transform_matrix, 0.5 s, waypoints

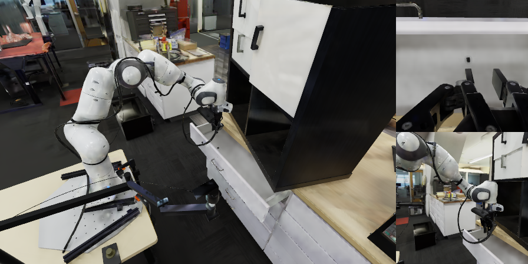R 671 -6 173, 2 5 -100, 3 100 5, 31. Camera 92 -775 919, 40 67 -62, 86 -51 -1
matrix: -0.999 0.032 0.025 0.671 0.034 0.998 0.049 -0.006 -0.023 0.050 -0.998 0.173; gripper: 0.031

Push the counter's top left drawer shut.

matrix: -0.977 0.034 0.211 0.550 0.082 0.971 0.225 0.000 -0.198 0.238 -0.951 0.149; gripper: 0.030
